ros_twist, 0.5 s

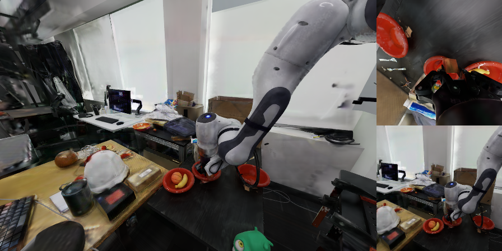R 622 118 110, 9 -26 -96, 28 93 -23, 41. Camera 324 527 565, 70 -62 -36, -66 -75 1

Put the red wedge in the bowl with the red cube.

twist: {linear: {x: 0.119, y: -0.130, z: -0.053}, angular: {x: -0.20, y: -0.49, z: -0.75}}
gripper: {position: 0.001}
